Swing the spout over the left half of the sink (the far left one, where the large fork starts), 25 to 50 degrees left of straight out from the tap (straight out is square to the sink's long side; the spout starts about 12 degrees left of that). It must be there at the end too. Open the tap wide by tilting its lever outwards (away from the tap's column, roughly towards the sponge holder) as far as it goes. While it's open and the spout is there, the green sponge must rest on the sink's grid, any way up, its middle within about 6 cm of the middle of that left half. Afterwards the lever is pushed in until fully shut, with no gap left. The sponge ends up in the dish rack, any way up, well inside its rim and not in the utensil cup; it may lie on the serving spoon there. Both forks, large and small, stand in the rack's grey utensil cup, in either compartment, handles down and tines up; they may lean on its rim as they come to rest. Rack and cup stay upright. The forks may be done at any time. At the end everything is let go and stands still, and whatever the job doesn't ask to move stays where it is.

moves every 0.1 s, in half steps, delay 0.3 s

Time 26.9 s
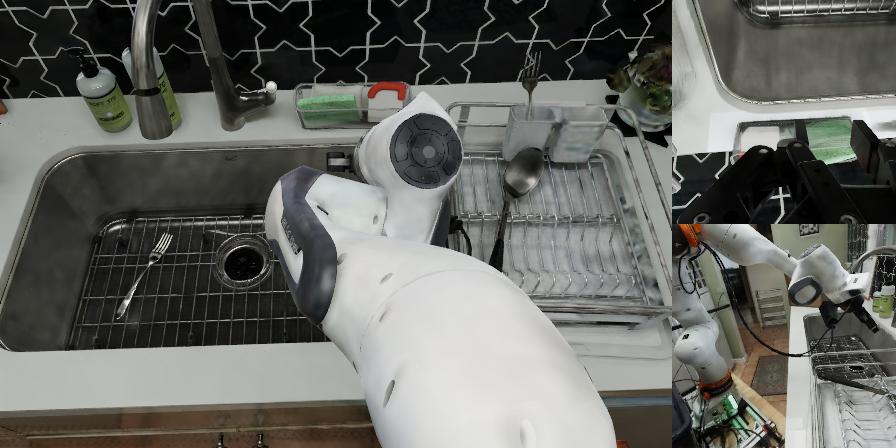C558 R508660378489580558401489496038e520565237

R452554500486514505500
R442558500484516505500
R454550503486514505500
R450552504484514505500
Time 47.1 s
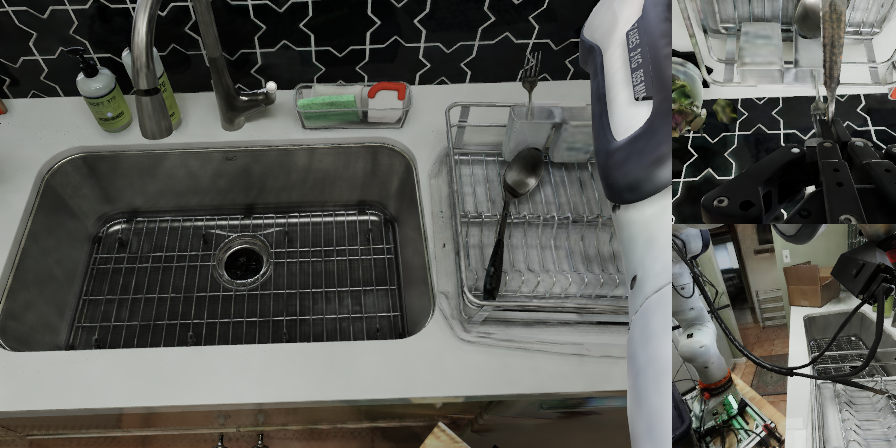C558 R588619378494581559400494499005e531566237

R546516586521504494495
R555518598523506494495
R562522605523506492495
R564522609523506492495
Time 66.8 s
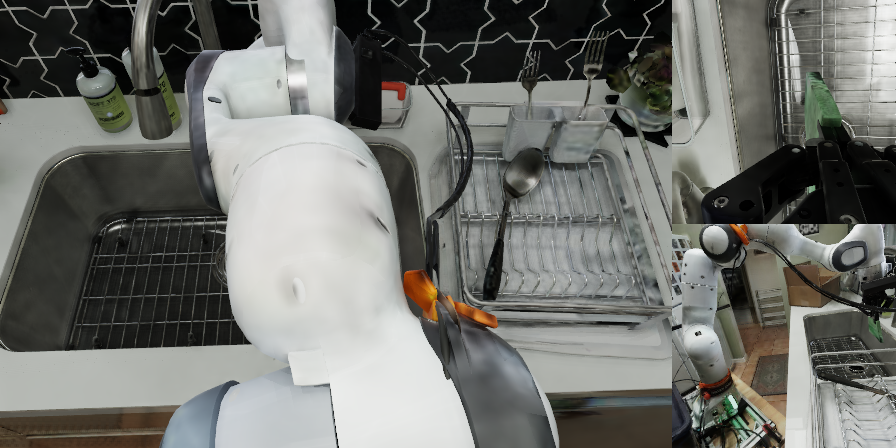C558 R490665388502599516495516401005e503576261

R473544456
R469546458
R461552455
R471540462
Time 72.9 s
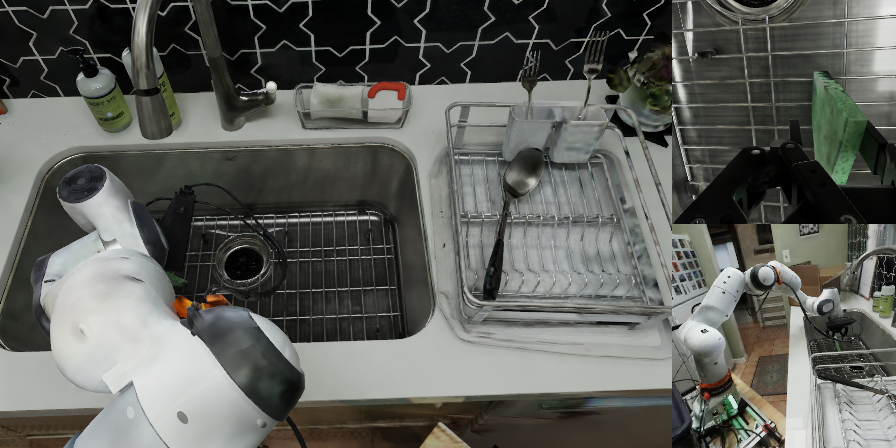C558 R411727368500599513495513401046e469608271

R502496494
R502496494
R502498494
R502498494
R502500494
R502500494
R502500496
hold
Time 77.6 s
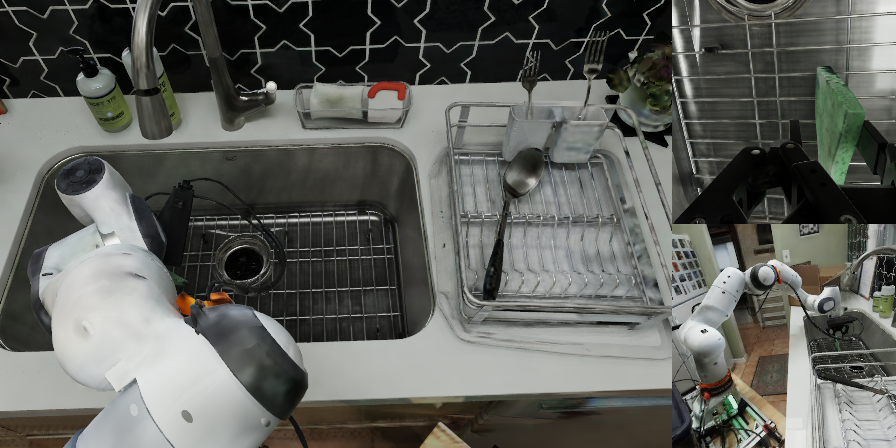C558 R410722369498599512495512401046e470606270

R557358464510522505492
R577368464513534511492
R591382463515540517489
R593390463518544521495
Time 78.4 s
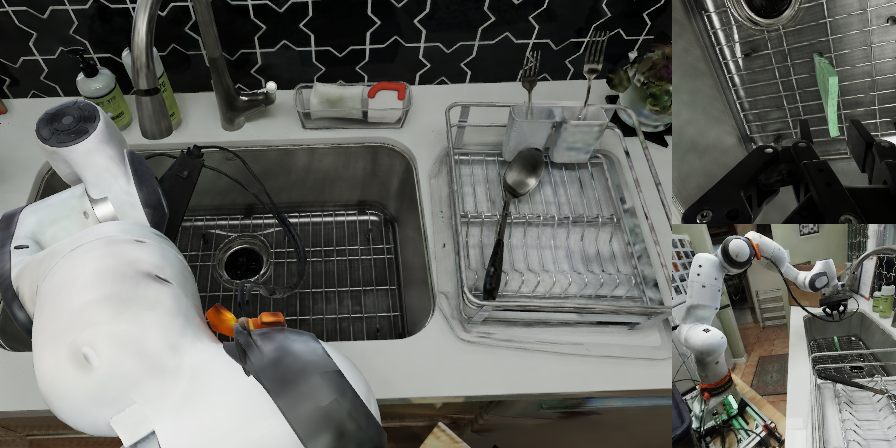C558 R423681365488597523468518407030e487579254

R567394483520544528490
R561392493520544528494
R554392504520544530490
R549392514520544530494
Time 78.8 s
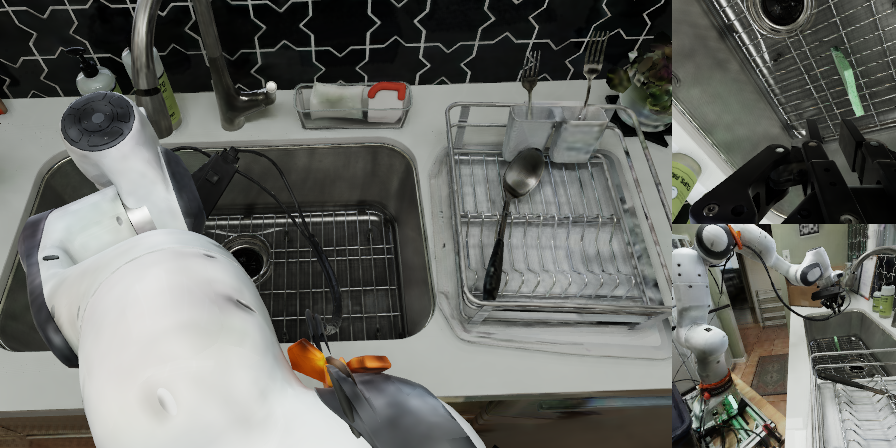C558 R432666364484593534448521417020e499571246

R542392525520544530491
R538392533520544530495
R533392543520544530493
R532394553522544530500
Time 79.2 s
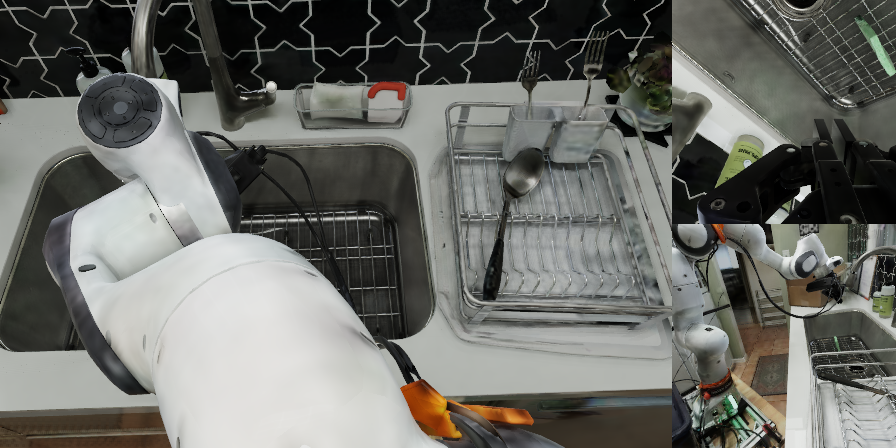C558 R440649367480587546429519433009e510566239

R531394563522544528495
R527394572522544528500
R522396580522544528500
R518398586522544528500
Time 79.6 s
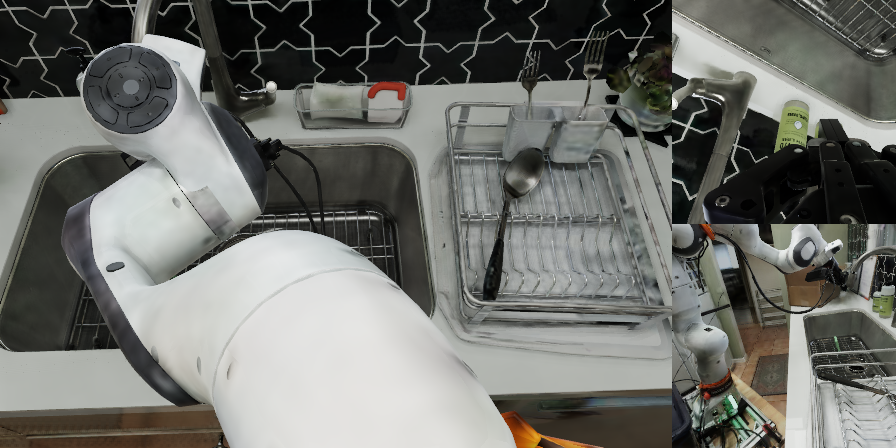C558 R446630374480578559412512454001e517565236

R512414577518536521500
R507432571517530517500
R498462554513520509500
R493484540510514505500
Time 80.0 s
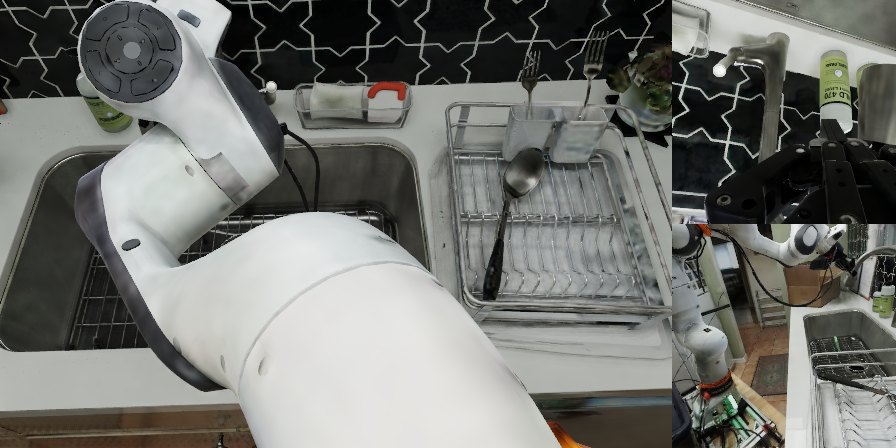C558 R450615382482571568404502473000e518565236

R490498529506508500500
R490500525506504500500
R492500523506504498500
R492498521506504498500
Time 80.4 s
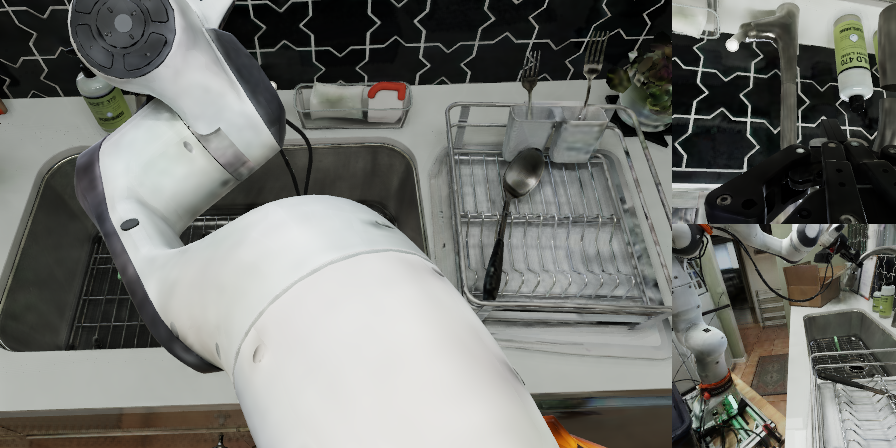C558 R451612386484569571402499479000e517565237

R493498519506502498500
R493500514
R497500508
hold
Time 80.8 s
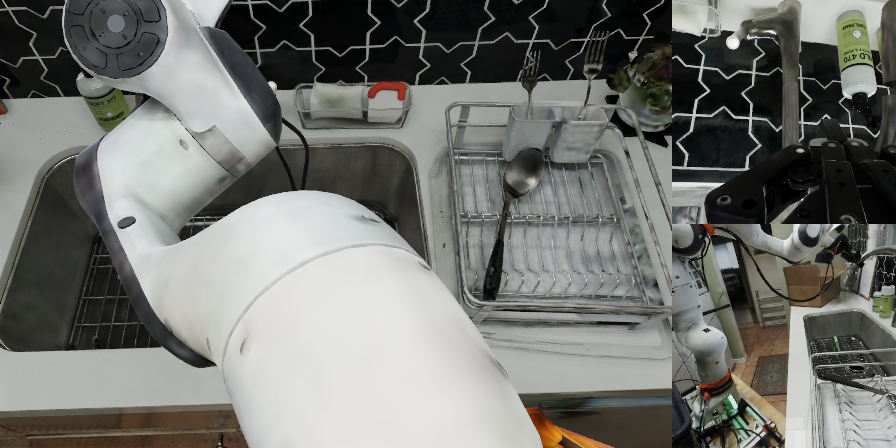C558 R450612387485568572402500480000e515565238

hold
R502496498
R502498496
R500500496
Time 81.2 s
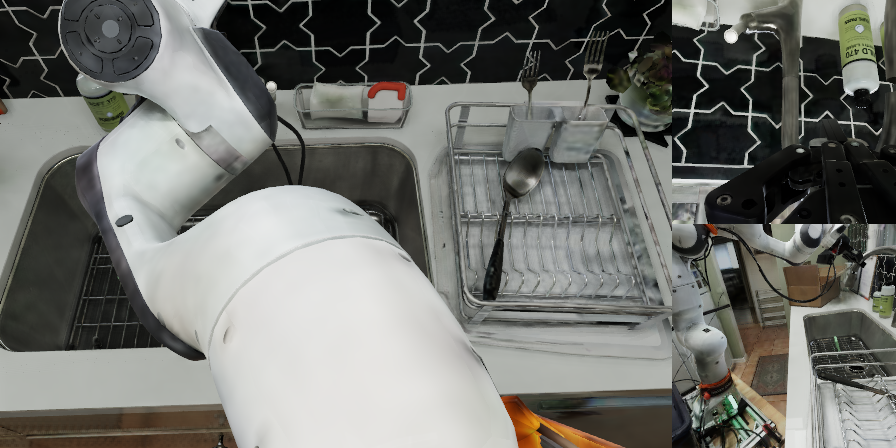C558 R450612389486567573402501480000e514566239

R500500496
R500500496
R500500496
R500500496
R500500496
R480502497498504502500
R458502495498508502500
R440502500498510500500
R429504505498514498500
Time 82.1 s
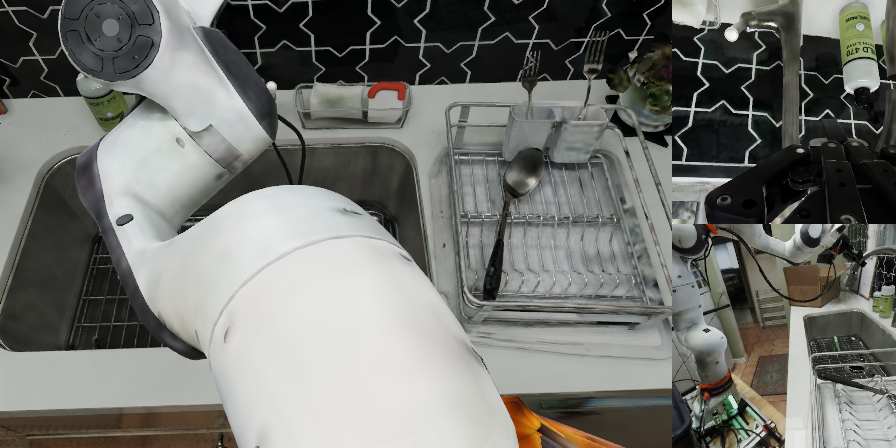C558 R449612389486567573402500481000e513566239

R427506515498516498500
R428506523498518496500
R446506524498514496500
R450506524498514496500
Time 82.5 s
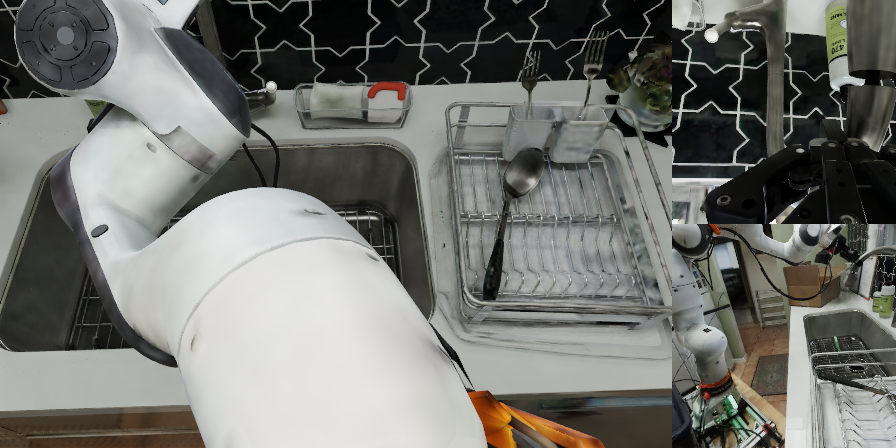C558 R441611387487566574401498484000e510567240

R456504525498512496500
R458504525498512496500
R464502521498510496500
R468504520498510498500
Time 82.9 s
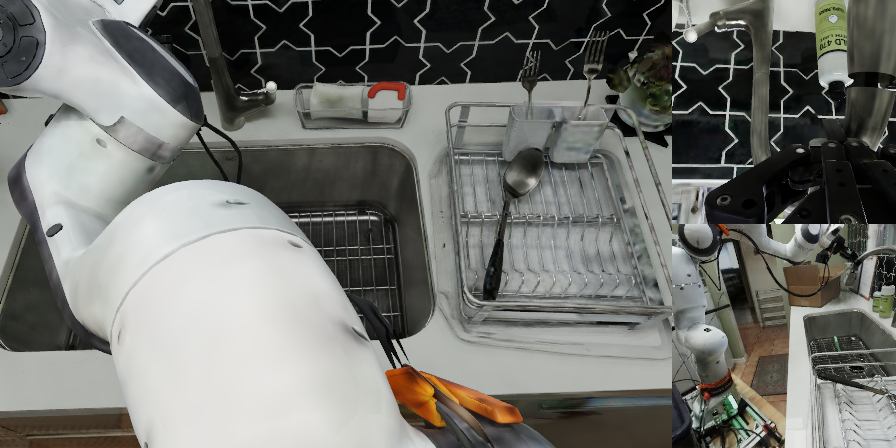C558 R433612389491566574401499489000e504569243

R473504518498510498500
R473504516498508498500
R473504514498508498500
R473504512496508498500
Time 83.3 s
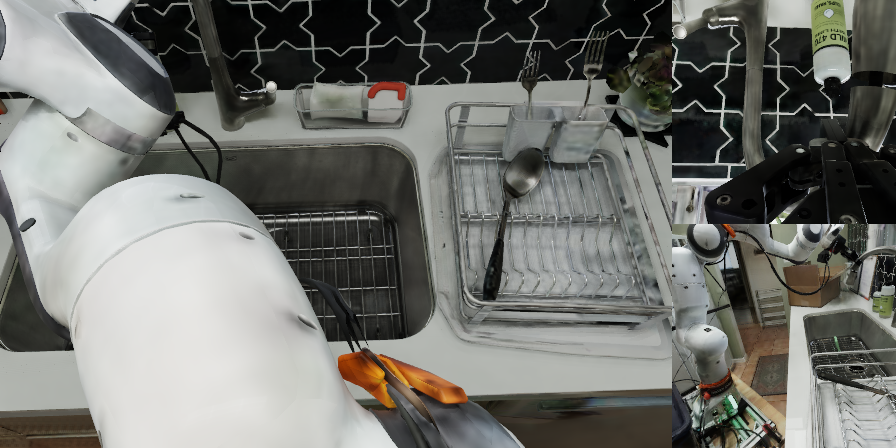C558 R429612392494566575400499493000e499571246

R473504512496508498500
R477504508496506498500
R481504507
R486504503
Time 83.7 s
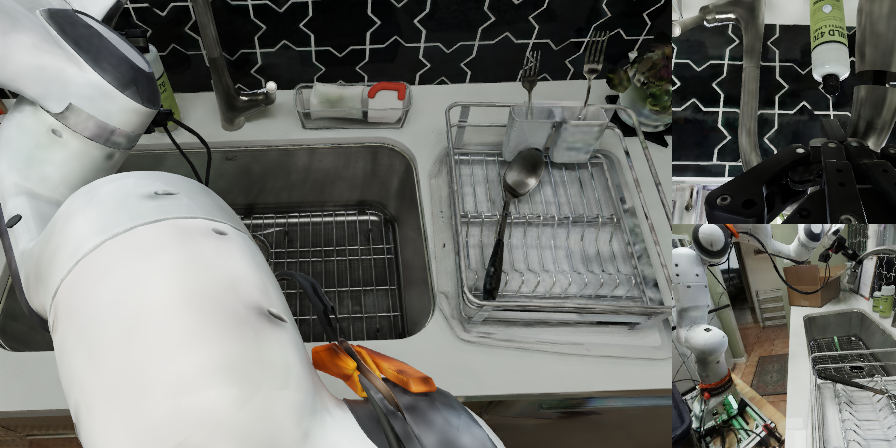C558 R427612393496566575400500494000e497572247

R488504501
R490504499
R490504499
R490504499
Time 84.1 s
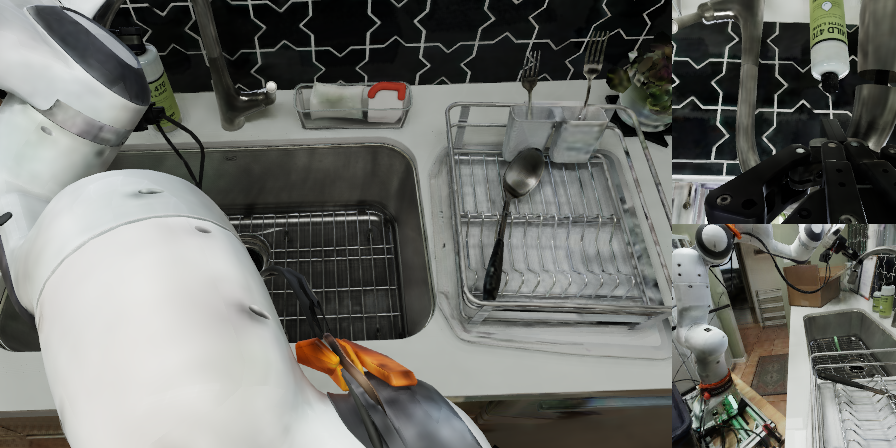C558 R426611394497566575400501495000e496573248

R490504499
R492504499
R496502500
hold
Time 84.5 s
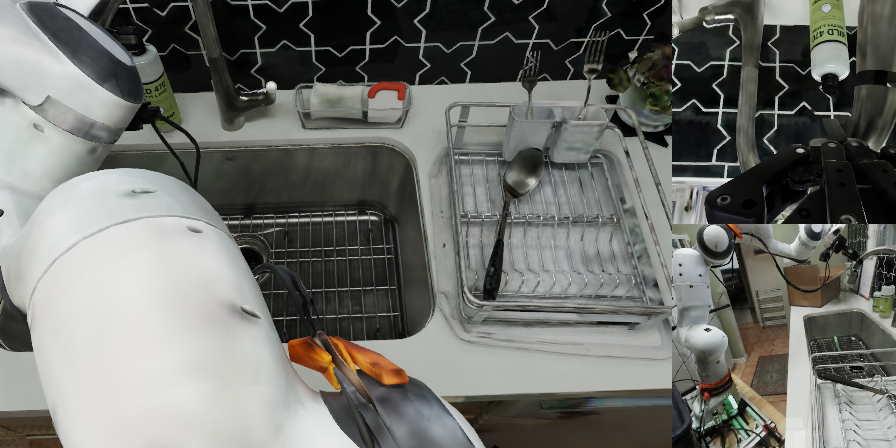C558 R425612394498567574400500497000e495573249

hold
R504500500
R504500500
R504500500
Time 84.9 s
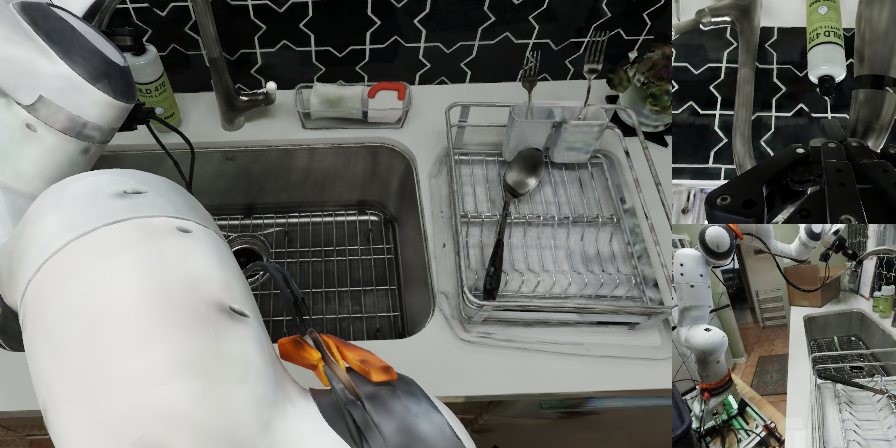C558 R424612394498567574400500497000e494573249

R504500500
R504500500
R504500500
R504500500
R529500484498494500500
R555502468496490500500
R553502464496490502500
R564516471494486504514
R570530481494482504508
R575544494494480504506
R576554506494480504507
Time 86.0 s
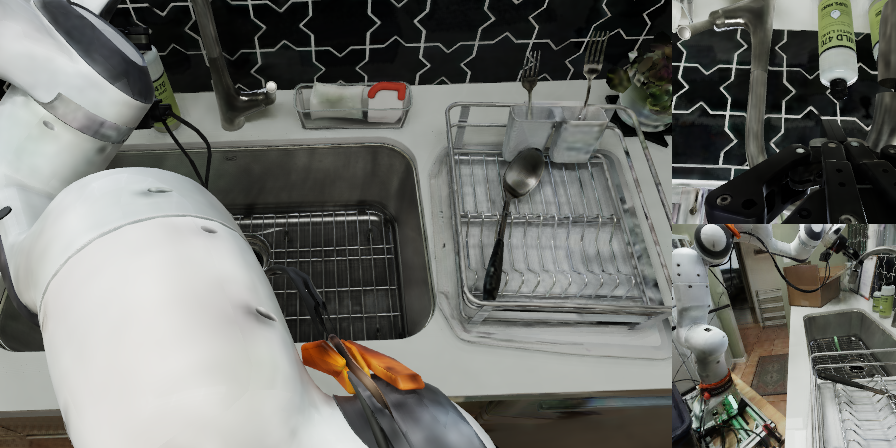C558 R431612393498569573400502495002e498572247

R573558514496480506507
R567558517496480504510
R567556521496482504513
R564556523498482504509
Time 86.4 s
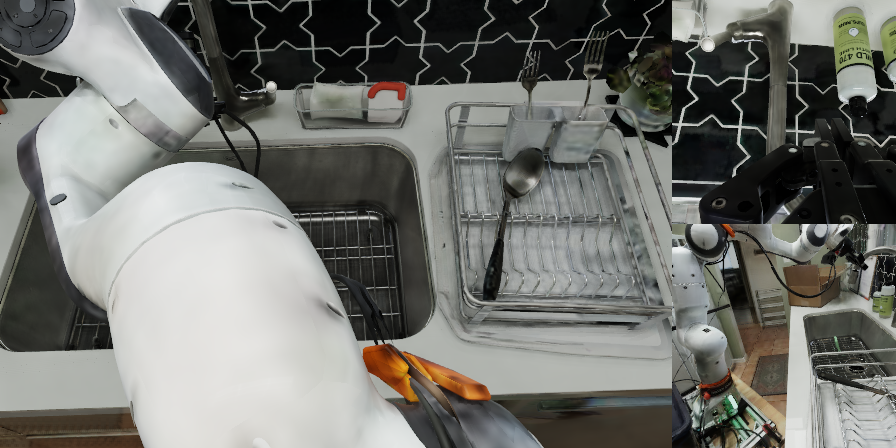C558 R442619395492572569401501487014e503570247

R560554529498482504508
R560558533498482502509
R560558535498484500509
R559558539500484500507
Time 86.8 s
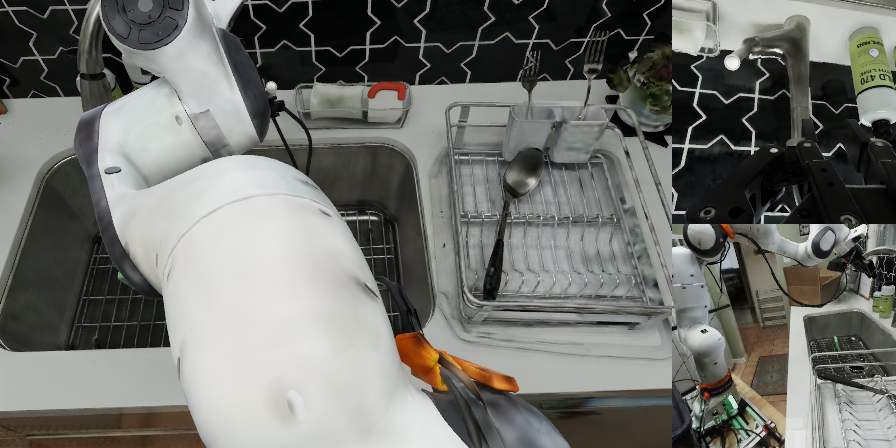C558 R455628400484575564403499478028e505570249

R557554538500486500509
R551548536500486500509
R544538533502488500508
R534528533502490500500
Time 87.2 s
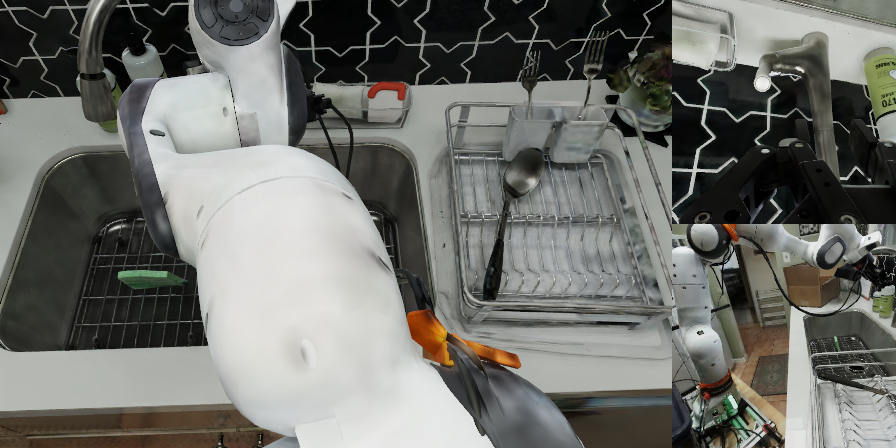C558 R464636404480577560404498471038e505572253

R524520528502492500500
R518516525
R512512521
R511512517500496500500
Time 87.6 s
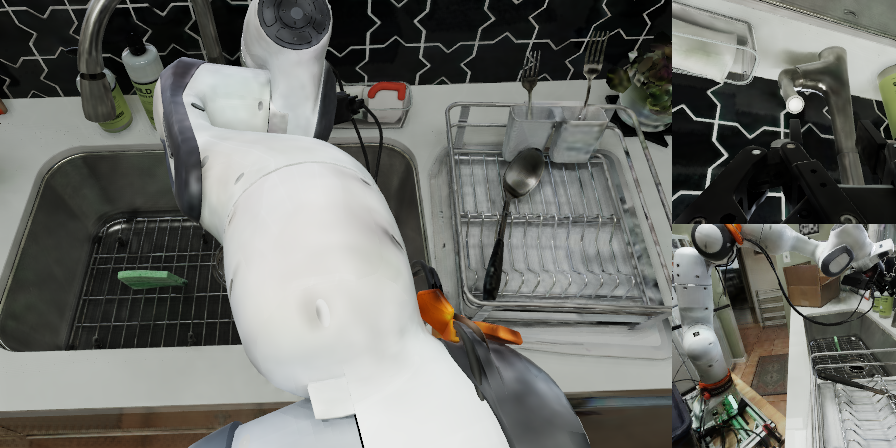C558 R471642408476578559406497466046e506573257

R511510515
R511510515
R511510513498496502500
R509510513
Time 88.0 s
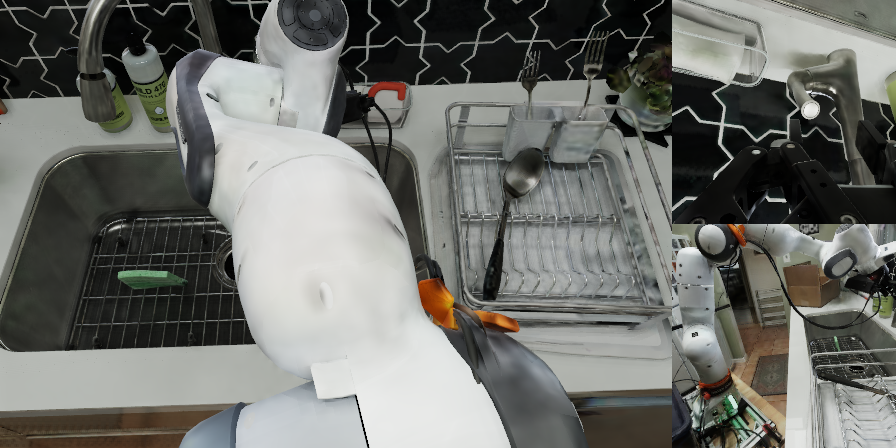C558 R474644410475577558407498464046e506575259

R505506510
R501502508
R498500504
R498500504
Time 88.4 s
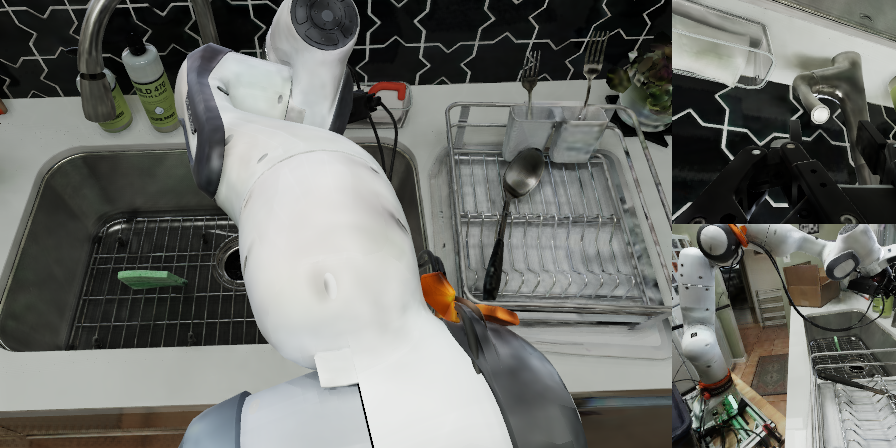C558 R476645411474578558407497463046e506575260

hold
hold
hold
hold
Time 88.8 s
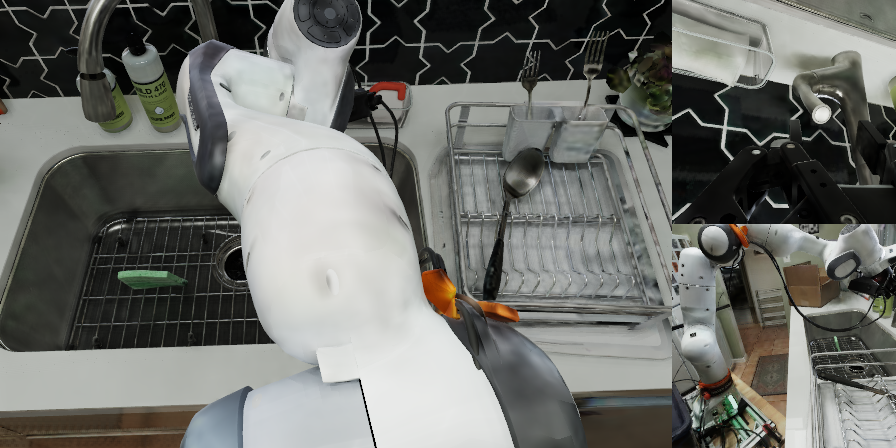C558 R475645412474578557407497462046e506576261

hold
hold
R491522513500500498491
R484542529500500498491
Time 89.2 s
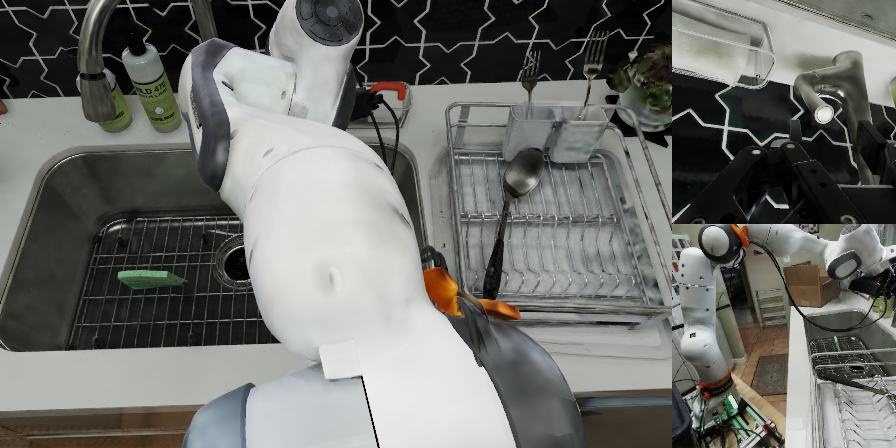C558 R475646412474578557407496462046e506576262

R479558541500500498490
R478564549
R496548550
R515530547
R533510543506502500500
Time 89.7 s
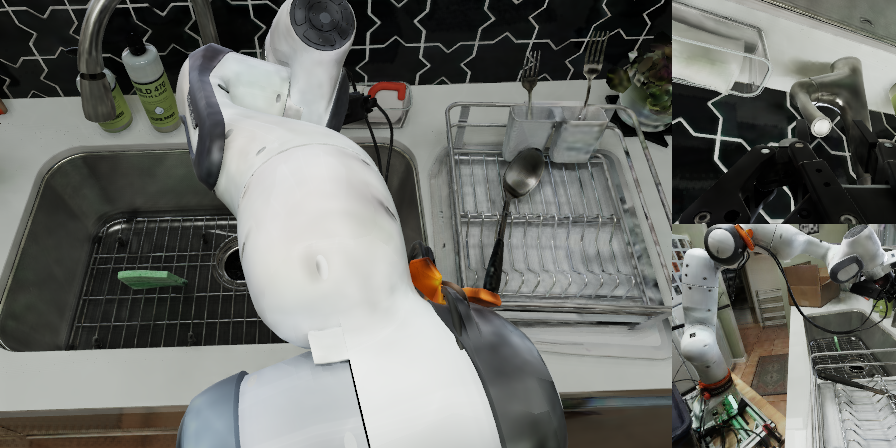C558 R472654415474579555408496462034e504579266

R541500537506502500500
R530494526506502500500
R526496522
R521498520
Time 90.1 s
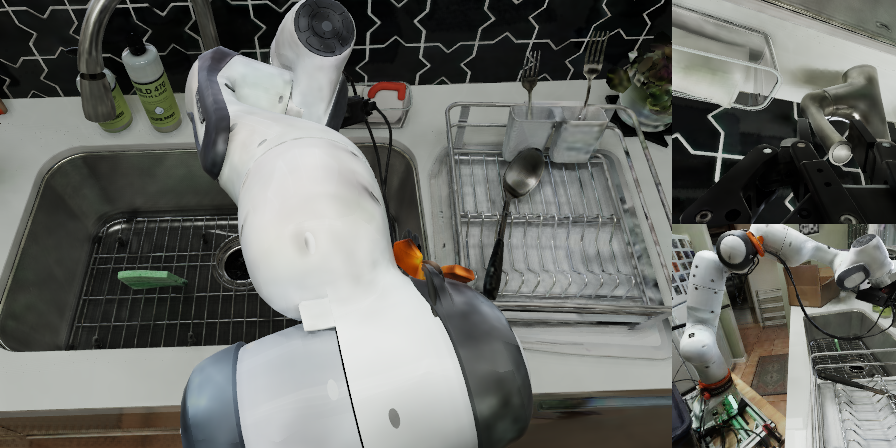C558 R477657421474579556408496462034e504583271

R521500520
R517500515
R515502515
R513502513
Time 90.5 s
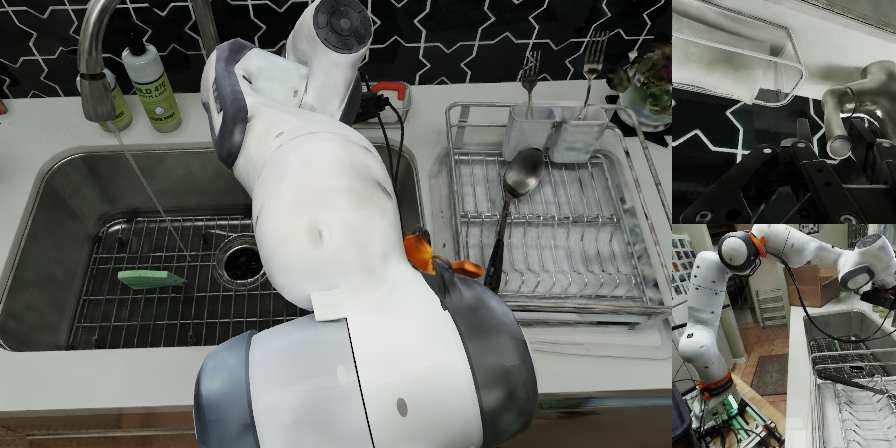C558 R480657423474578557407497462034e505584272

R513502513
R513502513
R513502513
R513502511
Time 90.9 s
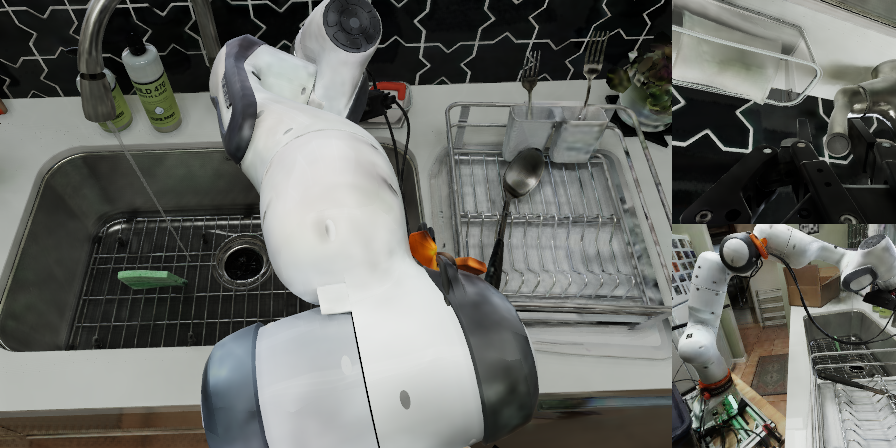C558 R482658424474578557407497462034e505585274

R513502511
R515502511
R515502511
R515502511
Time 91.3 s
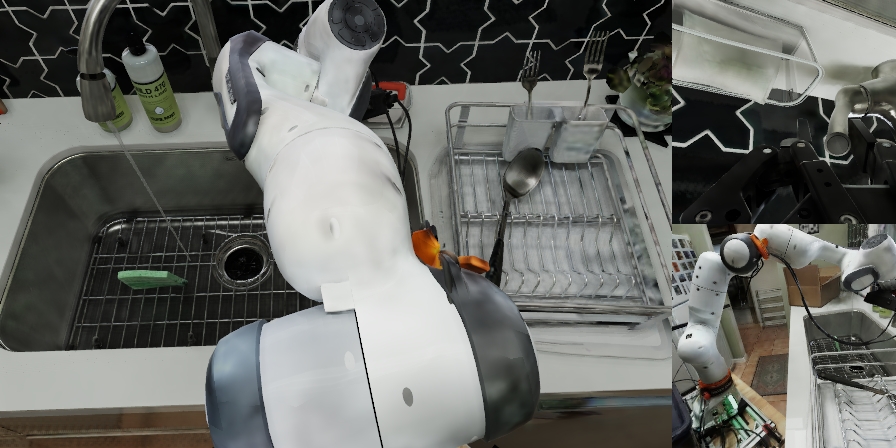C558 R482658424473578556408496462034e506585274

R515502511
R515502509
R515504509
R515504509
R516504507
R516504507
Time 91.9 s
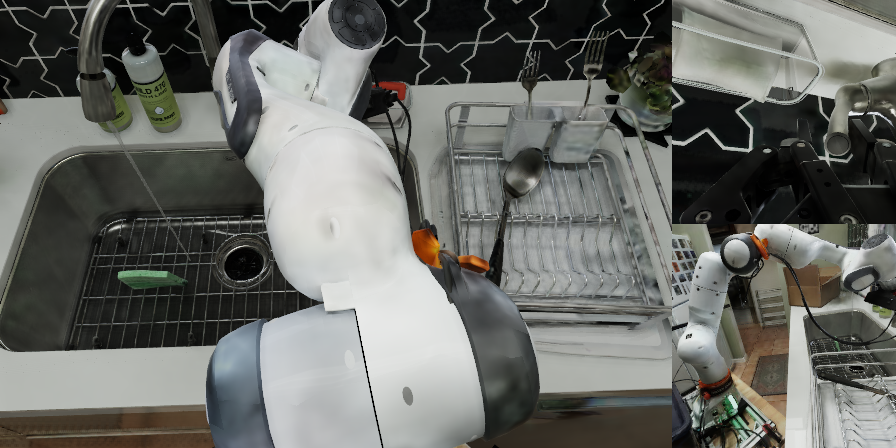C558 R481658425473578556408496461034e505585274

R516504507
R516504507
R502504502
R490502495
R477500488
R465496483
R454492476
R450486470
R462488471
R468488470
R468490466
R469490464
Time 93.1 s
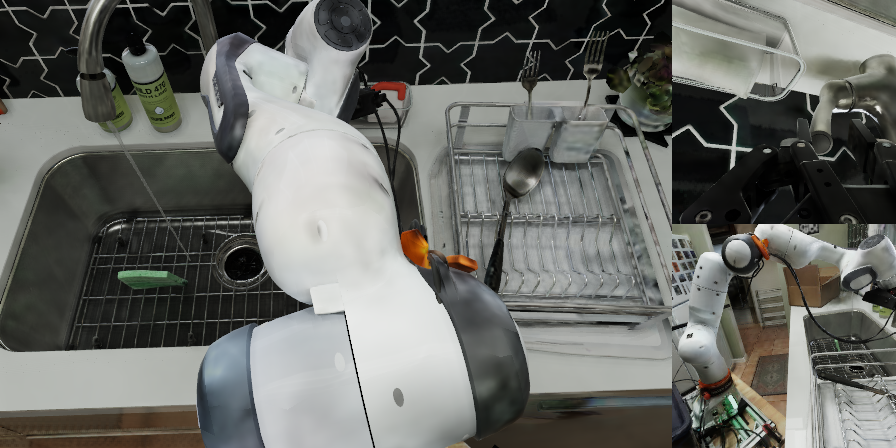C558 R476657424472578557408496460034e504586274

R473490464
R475492462
R477492462
R477492460
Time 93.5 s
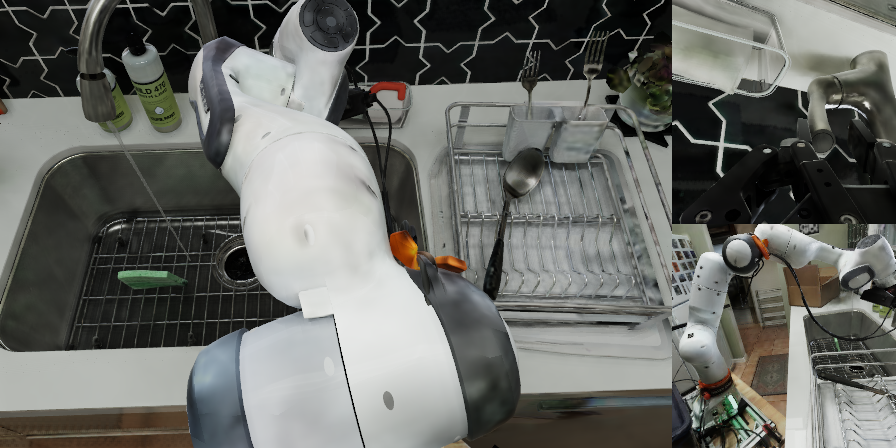C558 R473657424472577557408496461034e503586273

R475490460
R479490460
R483490463
R489492463
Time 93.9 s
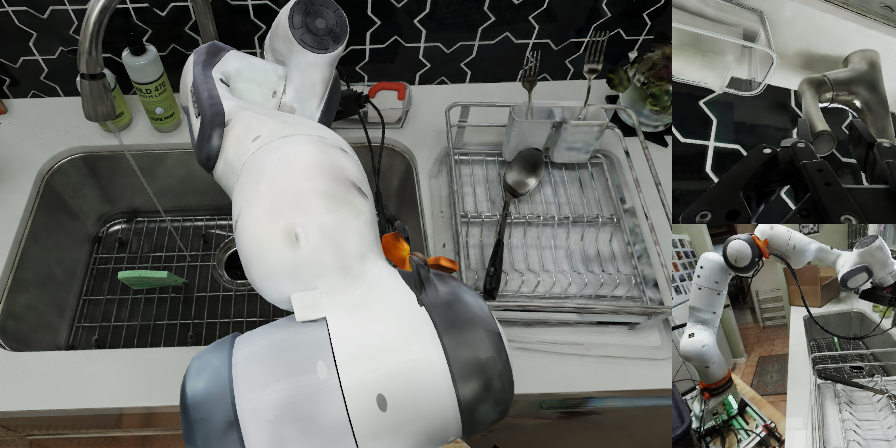C558 R470657423473577557408496461034e502585273

R493492465
R493492465
R493492465
R494496467
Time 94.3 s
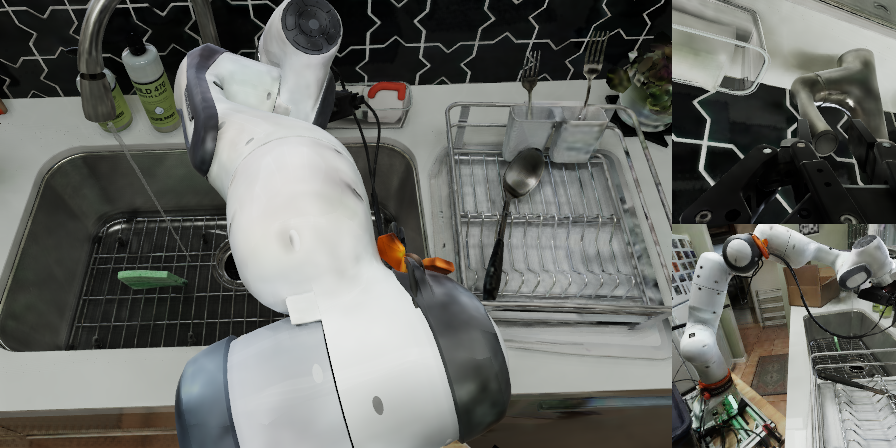C558 R469657423473577557408497461034e501585272

R498502472
R500510478
R497514482
R497514488
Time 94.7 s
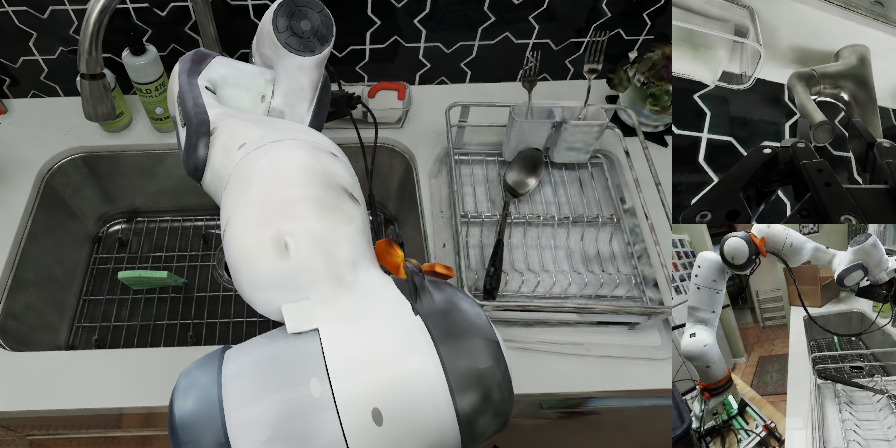C558 R469654420474577558407498462034e501583270

R495512492
R494508496
R492506497
R492504499
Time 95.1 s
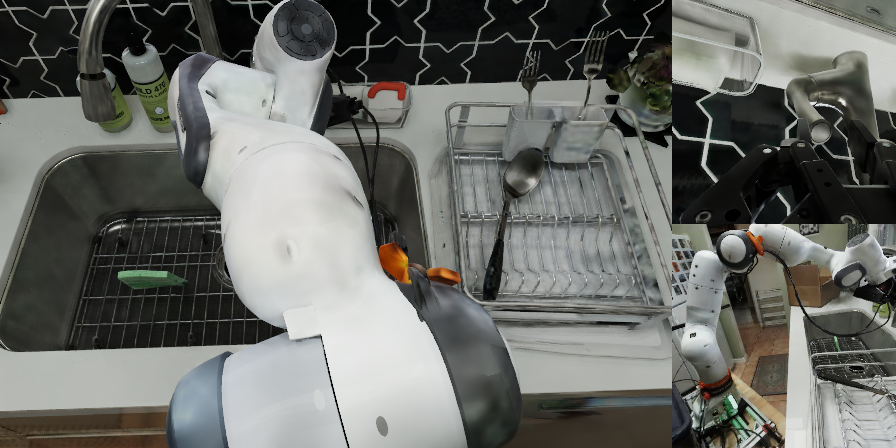C558 R469655419475578558407497463034e501582269

R492504499
R492504499
R492504499
R492504499
R492504499
R492504499
R492504499
R492504499
R508496501500498500508
R524490500500498500508
R535468483500498500510
R551446468
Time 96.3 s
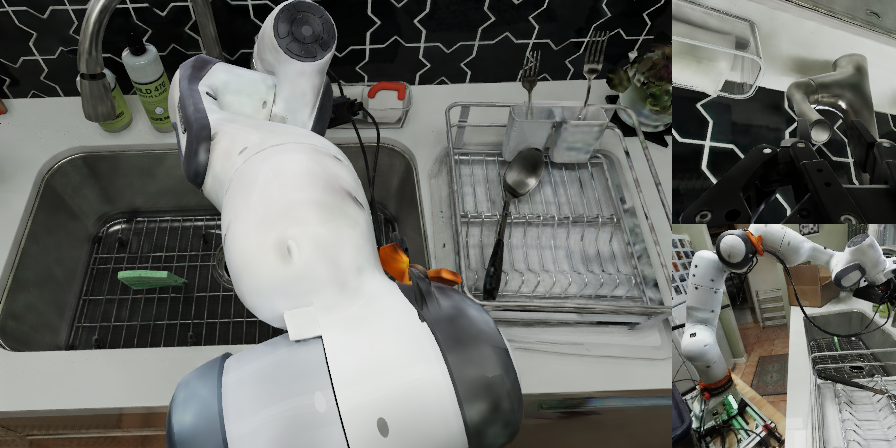C558 R469655418475578558407497463036e502582268

R558416444
R566396423
R538436417493490491500
R510486417489482485500
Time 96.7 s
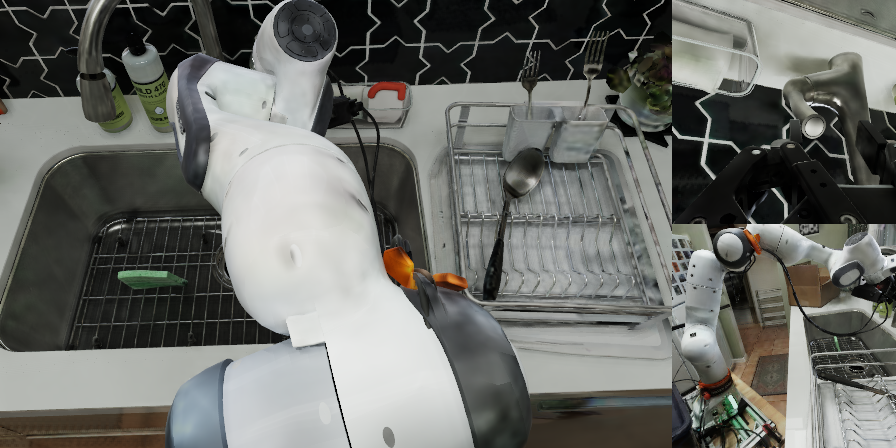C558 R470651416474577558407497462046e503579265

R491526429489480481500
R482556448490478479500
R479568462490478477500
R480570470490476477500
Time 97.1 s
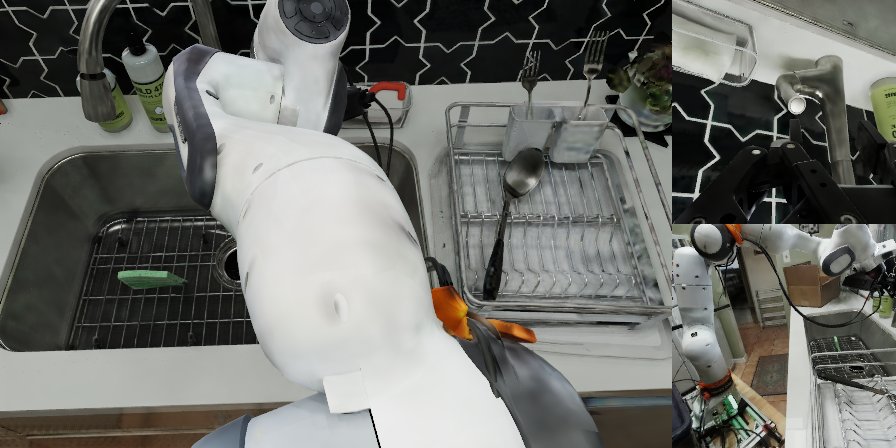C558 R470643403473580554410500455046e507573256

R495548488495482482500
R493548491495482482500
R488552493495478482500
R479560488494476479500
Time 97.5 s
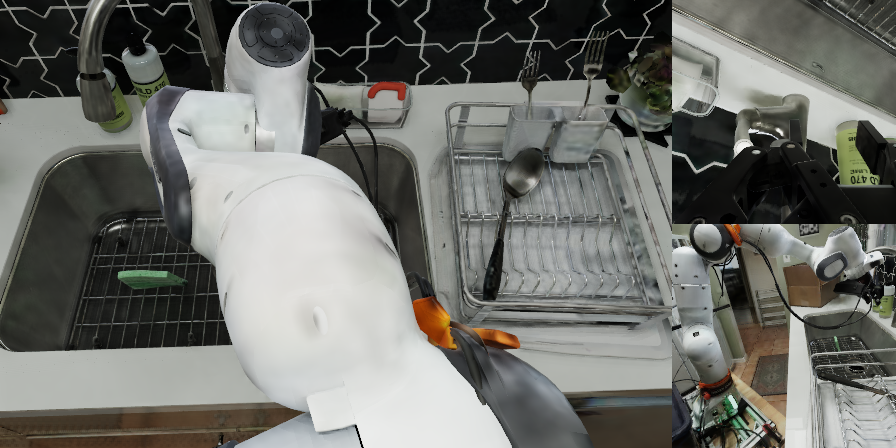C558 R462654395476585546416505446046e505572254

R488546497495480484500
R486550499495480482500
R484554497494478479500
R479562492492474477500
